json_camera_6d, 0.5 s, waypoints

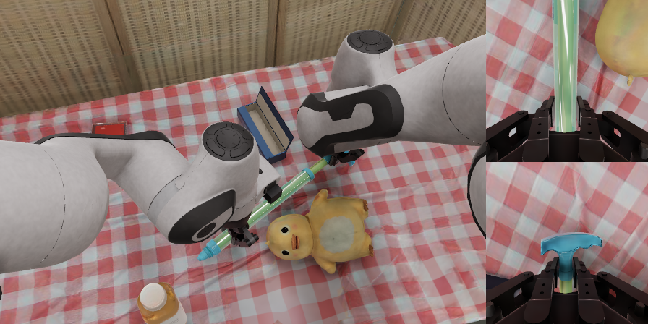R 191 -15 947, -1 53 85, 64 66 -40, 17. L -23 139 858, -1 51 86, 64 66 -39, 25. Camera 867, 0 -51 -86
{"right": {"position": [0.191, -0.015, 0.947], "rotation": [0.770, -0.537, 0.344, 0.638, 0.659, -0.398], "gripper": 0.017}, "left": {"position": [-0.023, 0.139, 0.858], "rotation": [0.769, -0.545, 0.334, 0.639, 0.664, -0.388], "gripper": 0.025}}

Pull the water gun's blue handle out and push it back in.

{"right": {"position": [0.185, -0.001, 0.966], "rotation": [0.768, -0.550, 0.327, 0.640, 0.664, -0.387], "gripper": 0.000}, "left": {"position": [-0.022, 0.149, 0.878], "rotation": [0.767, -0.551, 0.329, 0.642, 0.662, -0.388], "gripper": 0.000}}
